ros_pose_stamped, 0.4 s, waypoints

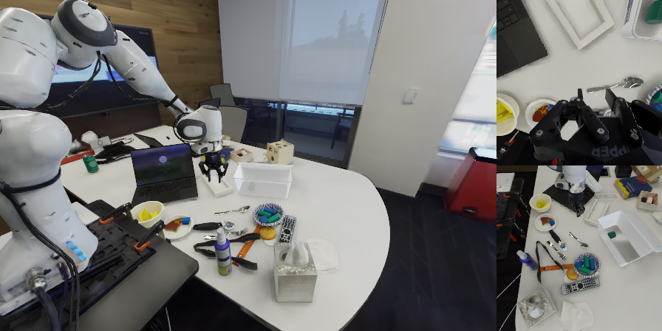R 551 -55 161, 1 6 -100, 43 -90 -5, 45. Camera -55 -627 654, 75 47 -46, 52 -85 -2
pose: {position: {x: 0.5511, y: -0.0545, z: 0.1614}, orientation: {x: -0.975, y: -0.222, z: -0.014, w: 0.030}}
gripper: {position: 0.0452}

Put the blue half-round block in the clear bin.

pose: {position: {x: 0.3992, y: -0.0125, z: 0.1517}, orientation: {x: -0.971, y: -0.239, z: 0.000, w: 0.003}}
gripper: {position: 0.0459}
